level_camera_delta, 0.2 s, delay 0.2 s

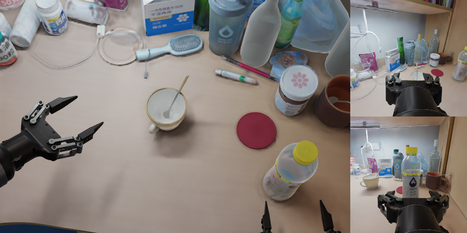R 229 841 193, -1 22 98, 100 0 1, 103. L -164 740 338, 67 35 66, 70 0 -71, 74. Camera 941, 0 91 40, 100 0 0

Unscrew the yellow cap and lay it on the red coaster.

R499509511500500500500 L547459499498519503499
